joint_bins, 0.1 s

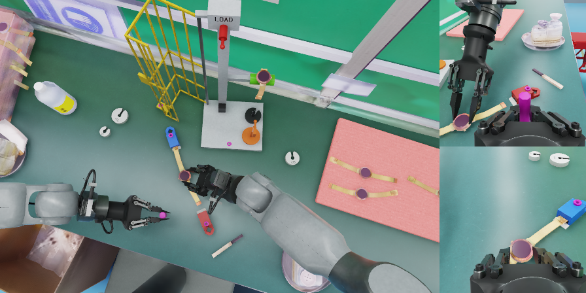R joints 10 43 -83 96 50 -8 -23, 399 6 20, 4 69 -72, 100 -4 1, 37. L joints 1 -24 81 -120 -41 1 7, 268 14 93, 17 -83 -54, -98 -19 -1, 17. Camera 295 -137 997, 23 7 -97, 28 -96 0

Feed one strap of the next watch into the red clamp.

128 127 128 128 129 127 128 0 128 128 128 128 128 128 128 0
